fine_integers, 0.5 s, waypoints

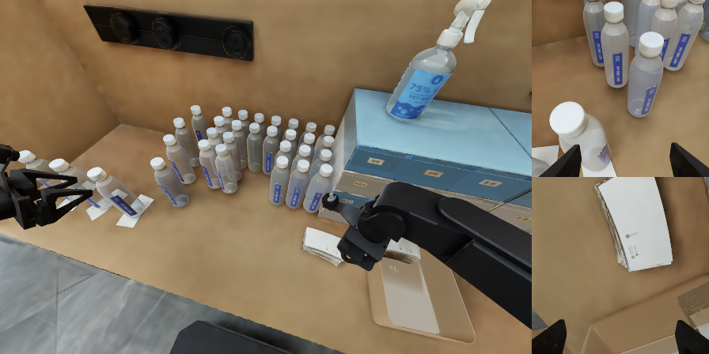R 558 -217 149, 0 0 -100, 90 -43 0, 75. L 480 391 233, 81 -25 -53, -29 -96 0, 61. Base. Camera 363 -52 571, 61 15 -78, 27 -96 3
55785,-21662,14878,-26544,-16746,60,7502,48042,39072,23320,26008,-3852,14385,6056,0,0,0

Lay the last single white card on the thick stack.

55327,-22075,15621,-26602,-16640,-55,7584,48064,39100,23349,26007,-3851,14389,6234,0,0,-5
